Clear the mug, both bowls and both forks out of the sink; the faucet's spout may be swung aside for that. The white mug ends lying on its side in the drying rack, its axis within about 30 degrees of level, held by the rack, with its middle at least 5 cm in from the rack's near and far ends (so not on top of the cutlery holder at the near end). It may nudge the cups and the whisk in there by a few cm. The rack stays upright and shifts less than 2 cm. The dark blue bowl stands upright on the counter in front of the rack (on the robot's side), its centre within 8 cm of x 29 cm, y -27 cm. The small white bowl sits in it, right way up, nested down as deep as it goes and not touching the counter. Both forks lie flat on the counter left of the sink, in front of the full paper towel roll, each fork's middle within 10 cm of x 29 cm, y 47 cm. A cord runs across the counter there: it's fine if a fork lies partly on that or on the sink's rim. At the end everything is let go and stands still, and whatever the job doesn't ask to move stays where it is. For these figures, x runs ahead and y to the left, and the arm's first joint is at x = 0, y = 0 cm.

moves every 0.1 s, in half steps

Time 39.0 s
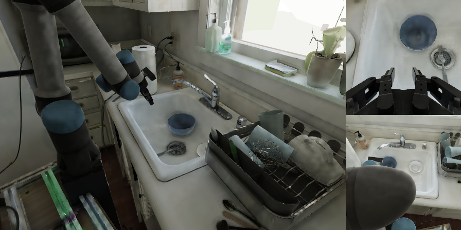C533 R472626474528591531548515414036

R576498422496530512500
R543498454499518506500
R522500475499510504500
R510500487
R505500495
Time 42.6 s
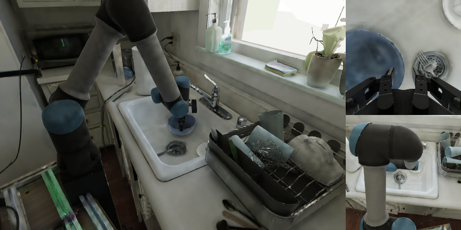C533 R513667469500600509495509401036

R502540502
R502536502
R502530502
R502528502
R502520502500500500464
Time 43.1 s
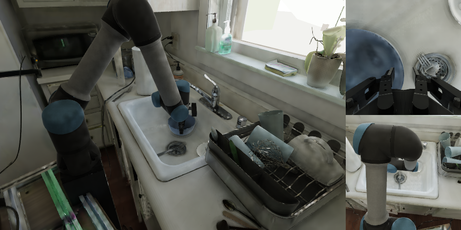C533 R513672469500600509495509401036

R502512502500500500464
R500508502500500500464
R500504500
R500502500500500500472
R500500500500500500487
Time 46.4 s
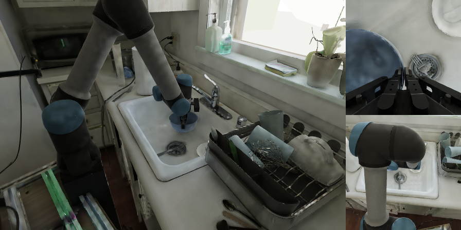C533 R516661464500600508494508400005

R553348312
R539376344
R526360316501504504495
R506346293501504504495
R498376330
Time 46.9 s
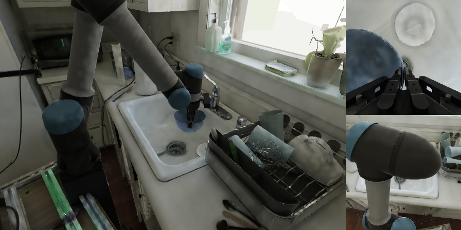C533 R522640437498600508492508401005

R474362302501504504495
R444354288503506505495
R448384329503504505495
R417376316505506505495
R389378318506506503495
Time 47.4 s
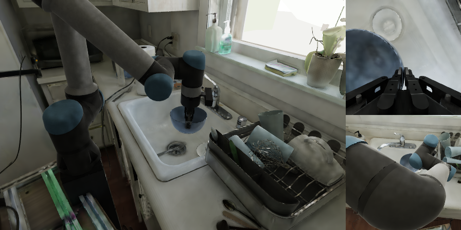C533 R516620408496599509490509401005

R355378315508506503495
R377408359506506503495
R360418377508506503495
R349432399508506501495
R336442416508506501495
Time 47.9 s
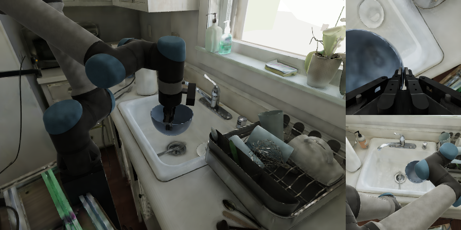C533 R495605386495599513487512402005

R331456435510506499495
R342472457510506497495
R360486478508506497495
R384496491508506497495
R411502501507504497495
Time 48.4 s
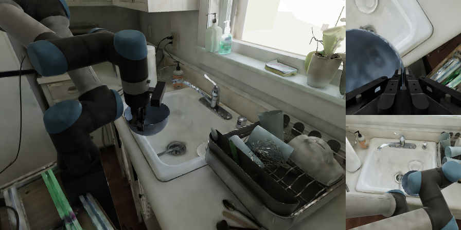C533 R472600379497598517484516403005

R439504503504502499495
R461504504
R477504505502502500494
R487504504502500500492
R491506505504500503491
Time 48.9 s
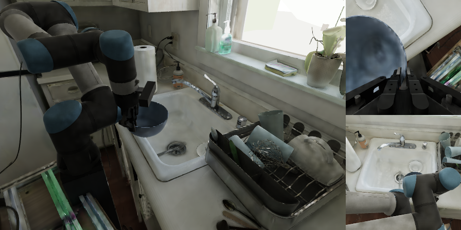C533 R467600379499598517483517403009

R493506505504500503491
R493506507
R493506507
R493506507
R493506507
R493506507
R493506507
R493506507
R493506507
R493506507
R500506500504502503491
R517504478502508502491
R542504443502518502491
R575508400498528500491
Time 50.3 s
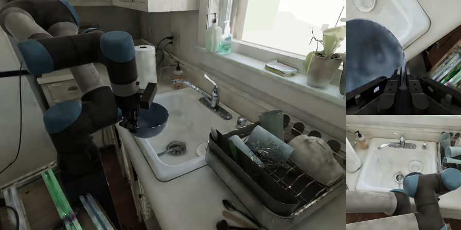C533 R469600376499598518480517404007

R603514357496538499492
R623528320494546499494
R635546295492552497495
R635566281492556497495
R601558329494544497495
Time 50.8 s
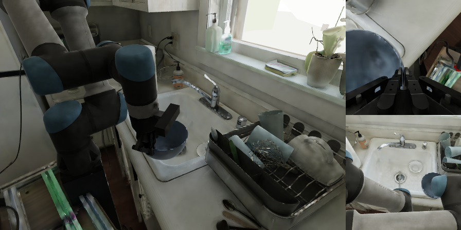C533 R487605350503599515458515410005

R593570333494542497495
R579574346496538497495
R569576358496534497495
R555566385496528497495
R538548421498520498495
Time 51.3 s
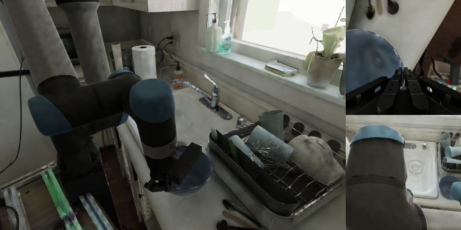C533 R498615329507599511442513420005

R523530451498512498495
R512516471498506498495
R506508485
R503504490
R503502492
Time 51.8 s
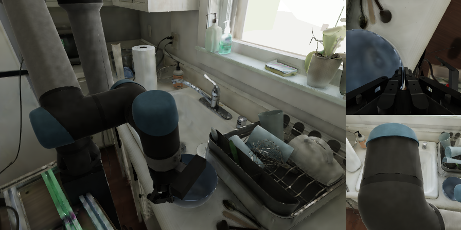C533 R500618324508599510439513422005

R503502496
hold
hold
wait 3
R500510500
R500524500
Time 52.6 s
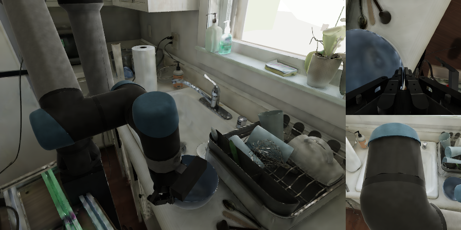C533 R500618324508599510439513422005

R500534500
R498542502
R497538504
R497532504
R497526504
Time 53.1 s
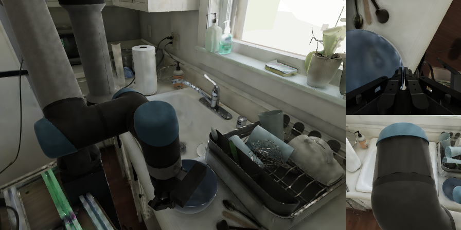C533 R500623323509599510439513422005

R497522504
R497520504
R497516504502500502529
R497512504502500502529
R497508504502500502529
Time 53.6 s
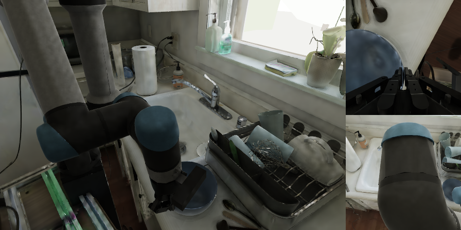C533 R500625323508599510439513422008

R497506504502500500529
R498504502500500500523
R498502502500500500508
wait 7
R500486500
R500474500
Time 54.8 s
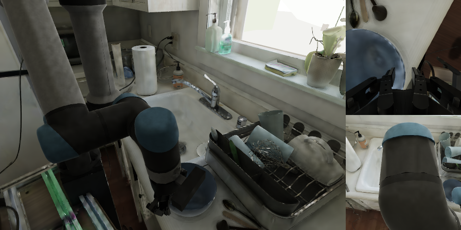C533 R500626324508599511439513422034

R502464500
R502456498
R502450498
R502448498
R502450498
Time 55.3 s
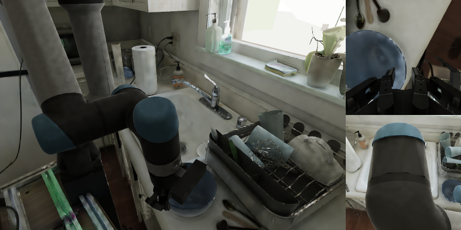C533 R500620324508599511439513422034

R502462498
R502474498
R502484500
R502490500
R502494500
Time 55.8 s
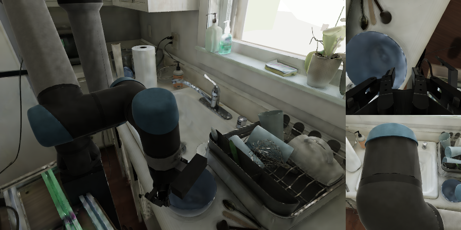C533 R500616324508599510439513422034

hold
hold
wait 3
R505500507500496500500
R522494531498488500500
R545484569494476497500
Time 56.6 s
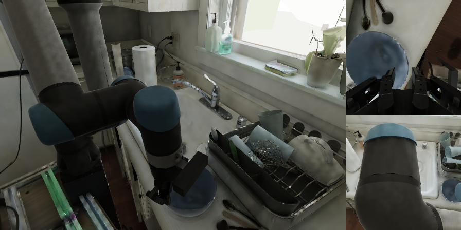C533 R501615325508599510440513421034

R568472615491460495500
R586460662487446492500
R594448705484434488500
R589440741482424485500
R565452695486440488500
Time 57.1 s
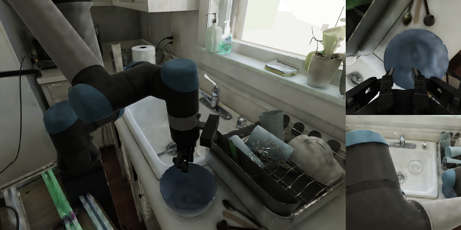C533 R514609350510599506465509407034

R553448710488436486500
R535448719488436486500
R523444732490432484500
R507444729490434484500
R497450704492442485500
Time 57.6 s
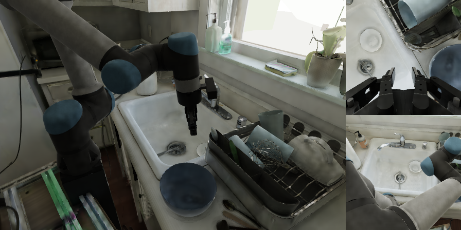C533 R519602383515599505499505400034

R492462656494456487500
R491474604495470491500
R493484560499484494500
R496490530498492498500
R498494514
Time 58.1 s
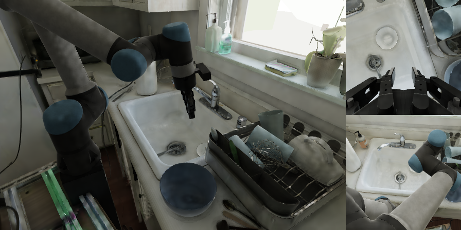C533 R518598399519598505515502401034

R499496506
hold
hold
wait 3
R506506501500498500500
R519520507494492499500
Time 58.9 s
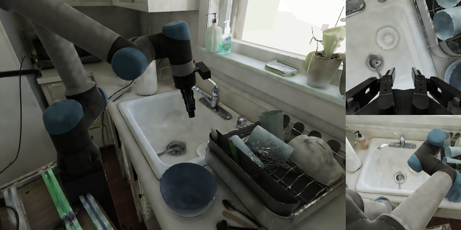C533 R518597400519598505515502401034

R538544516488482498500
R562574531480472497500
R582606548472460496500
R595638570466452495500
R598668591460444494500
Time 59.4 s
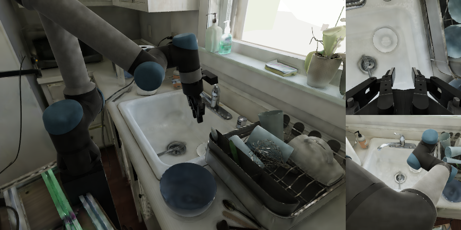C533 R528609405520598497530491405034

R593696612454438493500
R576718630453434491500
R551676606463448493500
R530684613463448491500
R510688617463450491500
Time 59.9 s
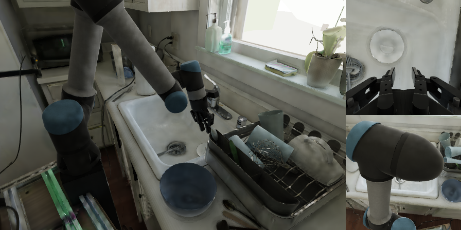C533 R539637422527595483556470423034

R491700622461448488500
R473702619461448488500
R459688605466452487500
R453660586471460490500
R457620560479470493500
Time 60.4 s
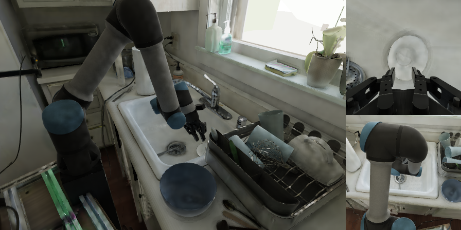C533 R536664438539589474570454446034

R468580538486480496500
R479548521492488497500
R488526510496494499500
R493516503
R496510501
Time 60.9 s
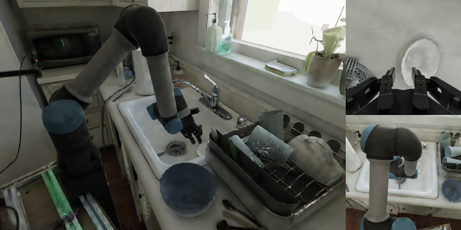C533 R533671442542587473573450452034

R496508499
R496506499
R498504500
hold
hold
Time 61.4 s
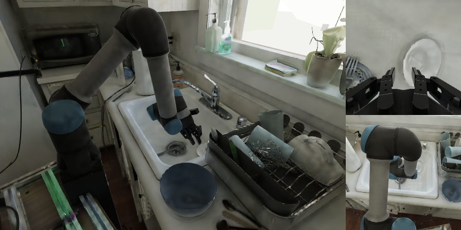C533 R532672442542587473573450453034

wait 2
R505510497
R511520494
R516528490
R518534488
R518536488
R516530490
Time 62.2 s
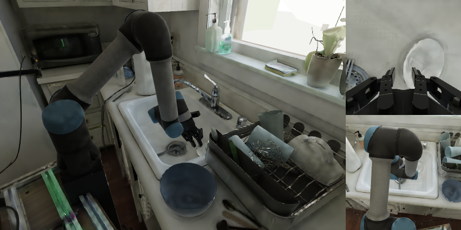C533 R534676441542587473573450453034

R513526492
R511522492
R509514493500500500466
R507510495500500500466
R505506497500500500466
